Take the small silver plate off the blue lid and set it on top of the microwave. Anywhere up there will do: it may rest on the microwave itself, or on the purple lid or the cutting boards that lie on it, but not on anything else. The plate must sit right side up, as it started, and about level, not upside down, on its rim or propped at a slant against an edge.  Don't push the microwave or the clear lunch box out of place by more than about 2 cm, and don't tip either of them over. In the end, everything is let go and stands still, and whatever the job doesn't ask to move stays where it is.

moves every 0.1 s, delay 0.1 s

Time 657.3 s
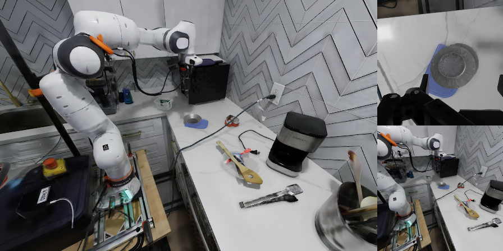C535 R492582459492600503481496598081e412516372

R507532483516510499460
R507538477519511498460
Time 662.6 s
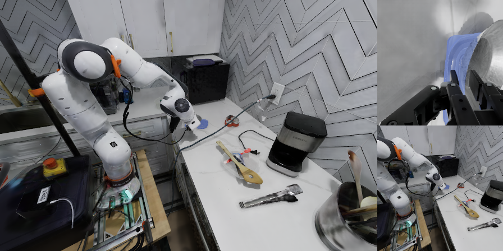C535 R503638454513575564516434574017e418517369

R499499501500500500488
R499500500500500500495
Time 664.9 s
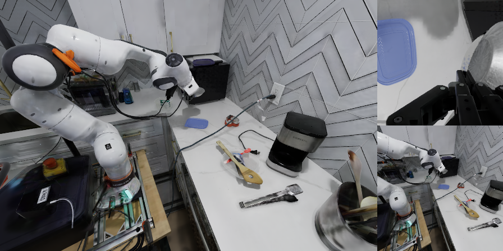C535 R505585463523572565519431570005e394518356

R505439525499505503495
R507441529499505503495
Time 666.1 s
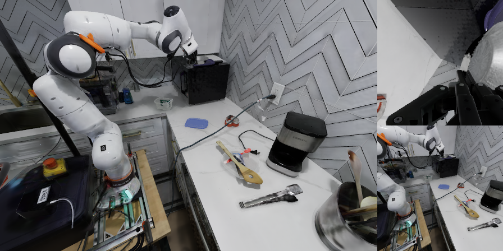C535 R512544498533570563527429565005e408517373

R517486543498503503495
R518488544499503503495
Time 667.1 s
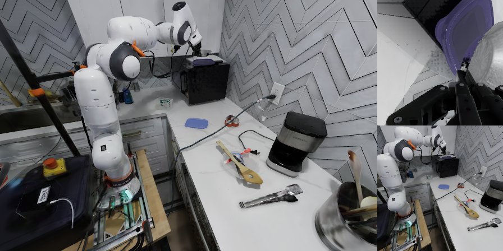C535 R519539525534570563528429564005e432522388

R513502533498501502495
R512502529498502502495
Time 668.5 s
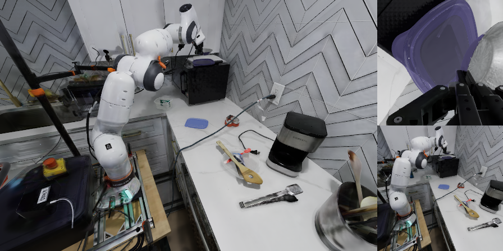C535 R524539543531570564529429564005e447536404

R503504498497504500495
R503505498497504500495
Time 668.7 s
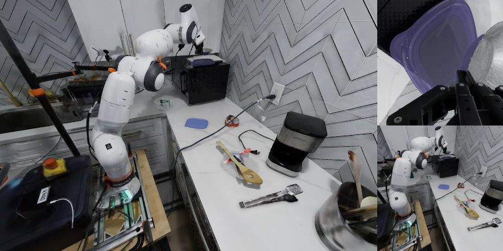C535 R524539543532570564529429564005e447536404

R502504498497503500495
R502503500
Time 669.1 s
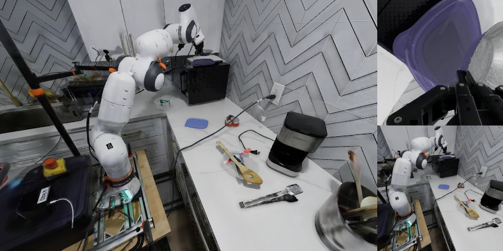C535 R524540543533572561531431565005e447537405

hold
hold
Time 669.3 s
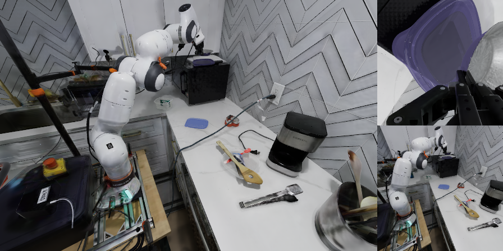C535 R525540543533572561531431565005e447537406

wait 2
R498507501
R496515503
R495522504500499499495
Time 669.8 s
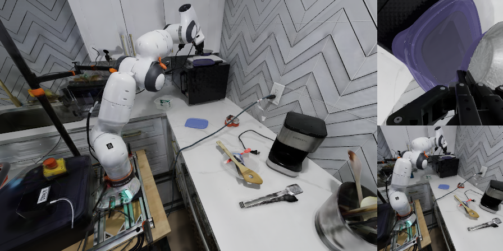C535 R525541543533572561531431565005e447537406

R496525504
R497524503
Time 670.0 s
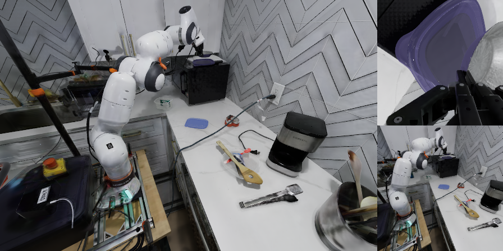C535 R524544544533573560531431566005e447537406

R498518499
R499514496
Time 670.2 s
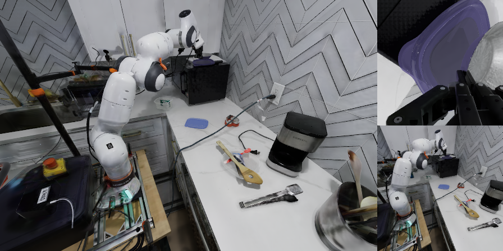C535 R524547545532573561530431566005e447537406

R499511494
R499510493
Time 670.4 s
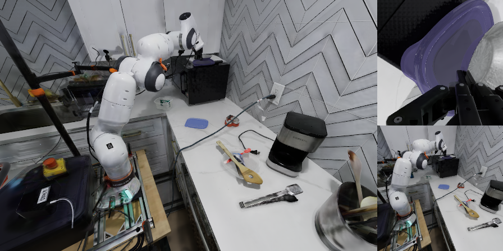C535 R524550546532573561530431566005e447537406

R499508492
R499508491
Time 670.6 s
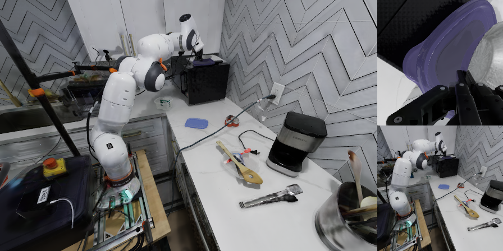C535 R524551546532572561530431566005e447537405

R499508491
R499506491
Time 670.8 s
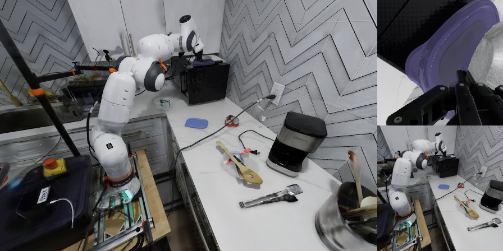C535 R524552546532572561530431566005e447537405

R498504492
R498502492
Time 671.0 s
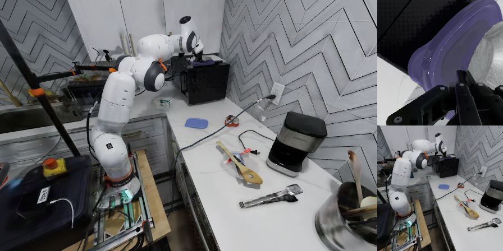C535 R524553546532572561530431566005e447537405

R498502492
R498502492
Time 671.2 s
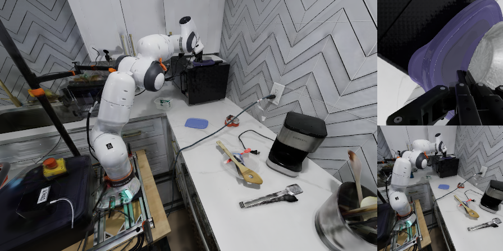C535 R524553546533572561530431566005e447536405

R498501492
R498503492
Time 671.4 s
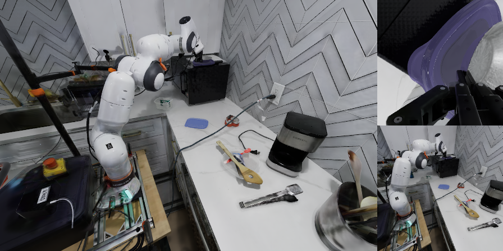C535 R524552546533572561530430565005e447536404

R496506494
R495509498
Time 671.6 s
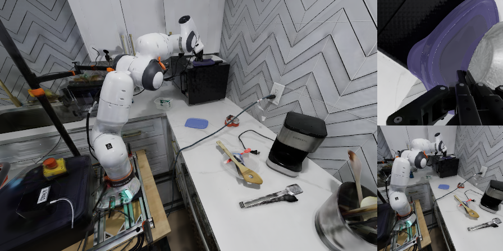C535 R525551544535571561529430565005e446535403

R495509501
R497506502
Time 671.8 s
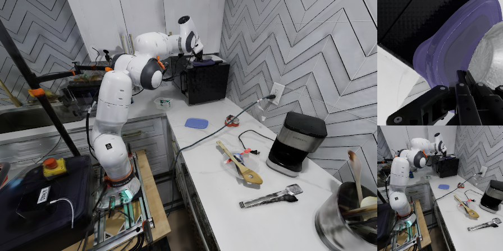C535 R524552543534571561530430565005e445534402

R499503502
hold
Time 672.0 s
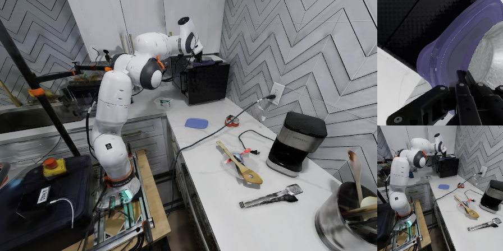C535 R523553544534572561530430565005e445534402

hold
hold
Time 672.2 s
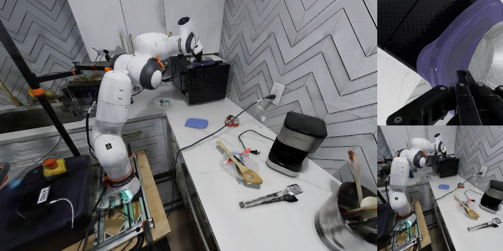C535 R523553544534572561530430565005e445534402

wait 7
R500500502500499500519
R501499502500499500519
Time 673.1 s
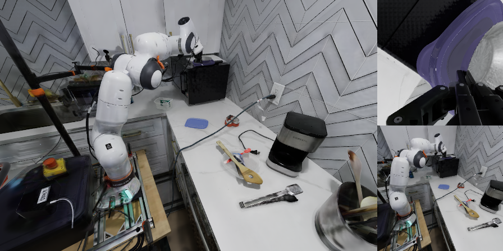C535 R523553544534572561530430565006e445534402

R501499503500499500518
R501498502500499500509
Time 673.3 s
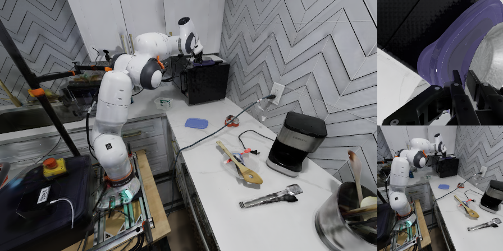C535 R523554544534572561530430565024e445534402

R499489496
R495481489
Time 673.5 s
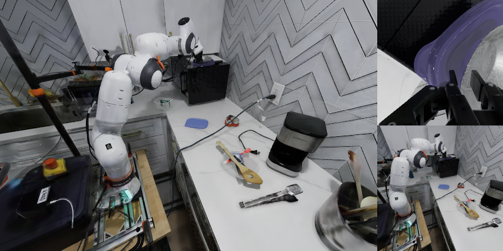C535 R523554544533572561530430565025e445534402

R490468478
R485457467
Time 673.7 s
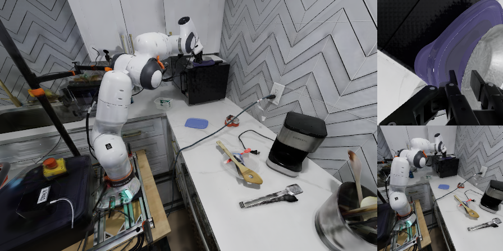C535 R523552544533571562530430564025e445533401

R482452459498500499540
R479452456497500499540
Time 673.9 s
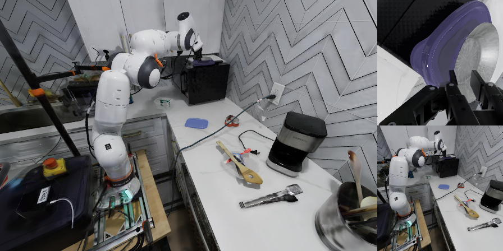C535 R521545541532570563530429564026e443531399

R481462460496500499540
R485471466496501499540
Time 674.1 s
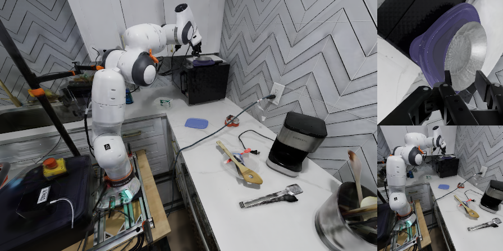C535 R518537536532570564530429564040e440528396

R491486476497501499540
R496496484497501499535
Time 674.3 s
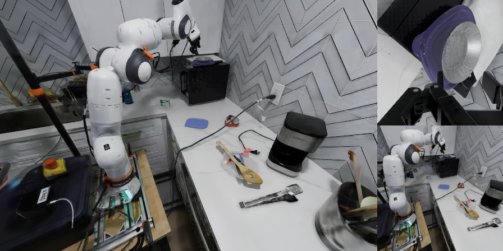C535 R516531532533570563530429564062e437526393

R499502489497500500526
R500504491497500500518
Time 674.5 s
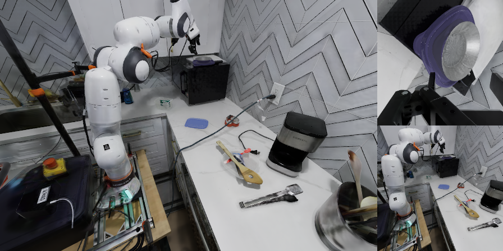C535 R515532531533571563530429564079e436525393

R500502492498500500509
R500500492
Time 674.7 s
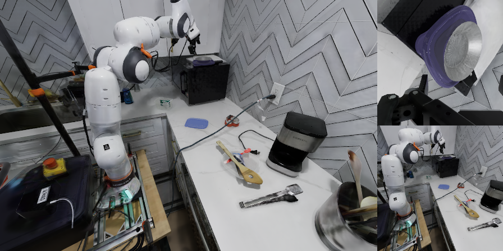C535 R515532531533571562530430565088e436525393

R500499493
R499499494
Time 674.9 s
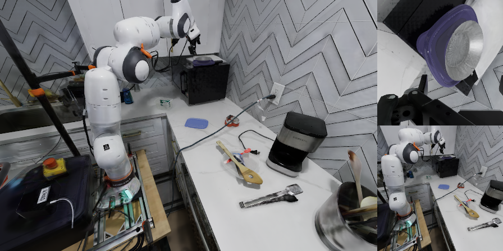C535 R516532530533571562530430565088e436525392

R498499496
R498500498
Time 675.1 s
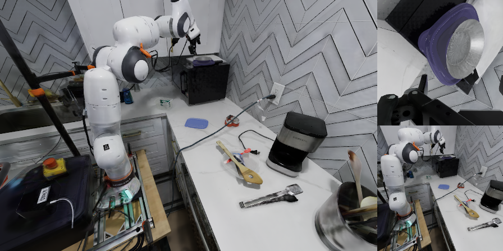C535 R516532529533572561530430565088e436525392

hold
hold
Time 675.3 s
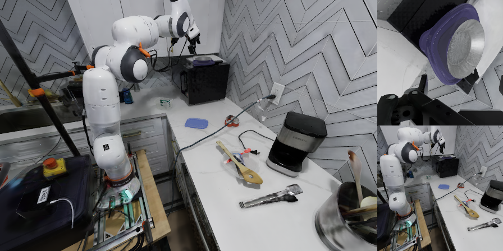C535 R515532529533572561530431566088e435525392

hold
hold
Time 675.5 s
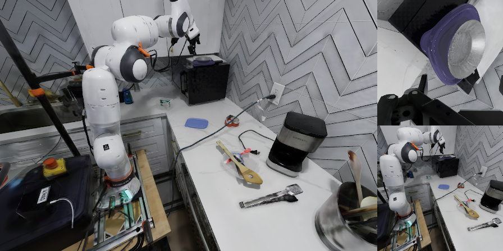C535 R515532529533572561530431566088e435524391

R501499501
R501499502
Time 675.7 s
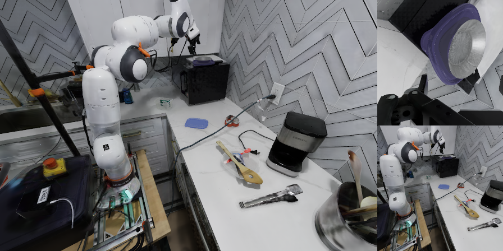C535 R515532529533572561530431566088e435524391

R501499502
R501499502
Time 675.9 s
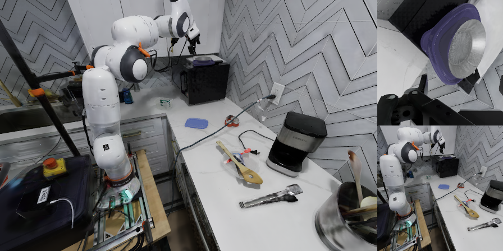C535 R515532529533572561530431566088e435524391

R501499502
R501499502
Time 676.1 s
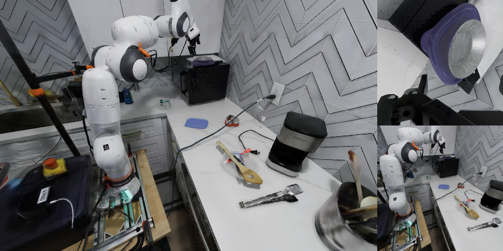C535 R515532529533572561530431566088e435524391

R501499502
R501499502
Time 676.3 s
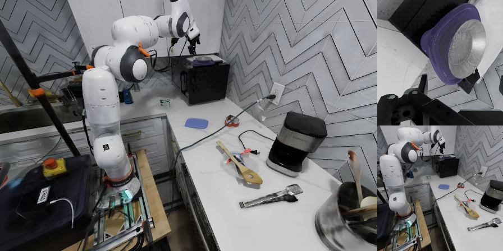C535 R515532529533572561530431566088e435524391

R501499502
R501499502
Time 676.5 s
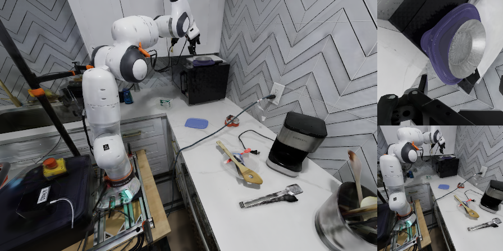C535 R515532529533572561530431566088e435524391

R501499502
R501499502
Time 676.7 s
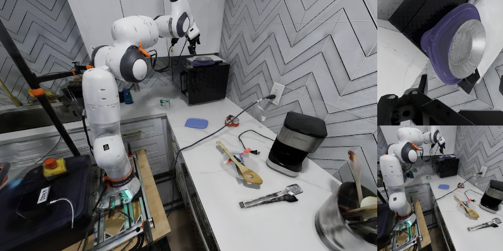C535 R515532529533572561530431566088e435524391

R501499502
R501499502
done
